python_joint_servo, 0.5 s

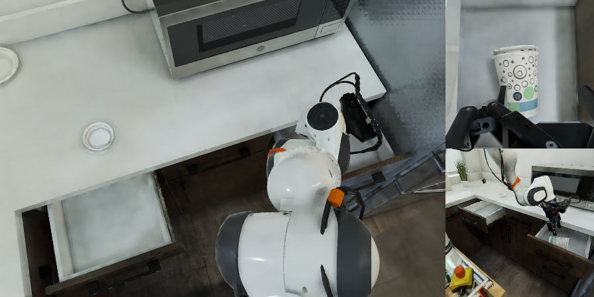R joints 10 34 -39 -122 1 165 -117, 535 -360 -17, 8 -43 -90, -100 -7 -6, 85. Camera 213 95 982, 37 -10 -92, -26 -96 0
arm.servo_j([0.167, 0.588, -0.684, -2.134, 0.018, 2.876, -2.034])
arm.gripper.move(0.085)

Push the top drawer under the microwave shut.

arm.servo_j([0.193, 0.549, -0.708, -2.177, -0.013, 2.857, -2.023])
